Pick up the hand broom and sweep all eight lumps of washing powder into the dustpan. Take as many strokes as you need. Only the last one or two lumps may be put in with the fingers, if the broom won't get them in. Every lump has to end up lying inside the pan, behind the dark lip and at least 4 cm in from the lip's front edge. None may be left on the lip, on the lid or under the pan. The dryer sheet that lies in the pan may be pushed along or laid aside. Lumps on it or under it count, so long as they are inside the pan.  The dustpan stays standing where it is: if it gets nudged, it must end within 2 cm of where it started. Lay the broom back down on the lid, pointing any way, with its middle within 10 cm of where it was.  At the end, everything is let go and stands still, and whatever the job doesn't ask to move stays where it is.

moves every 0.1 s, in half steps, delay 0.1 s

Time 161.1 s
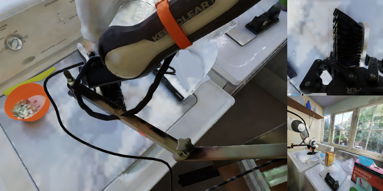C563 R470631323489599492406487467072e580512304

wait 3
R501502502500500500490
R499506504499502502490
R500508506
R498512509497504505490
R496512509498506507490
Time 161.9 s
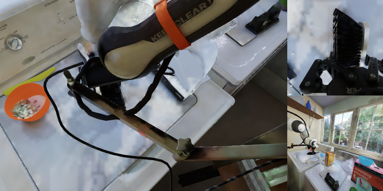C563 R470632323489599492406487468072e580512304

R494512510496506509490
R494516508496506509490
R498518507494506508490
R499520502494506508490
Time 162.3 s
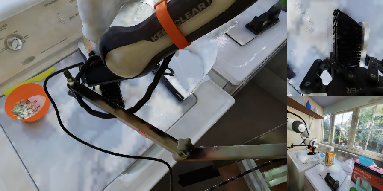C563 R469632325487599492406485470072e580513304

R500500500500500500490
R500500500
hold
hold
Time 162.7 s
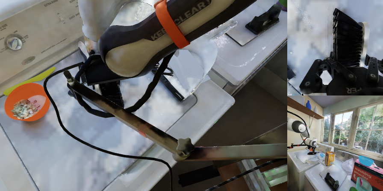C563 R469632325487599492406485470072e580513305

R516502506500502500490
R530508511500506500490
R543512513498508499490
R556512514498510499490
R566508513498510501490
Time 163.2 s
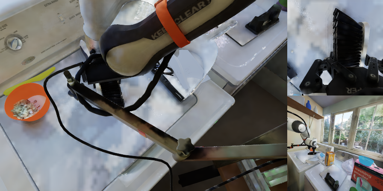C563 R470632327487599493405485472072e580512305

R573506511498510501490
R576510506496506501490
R573508501496504501490
R565506497
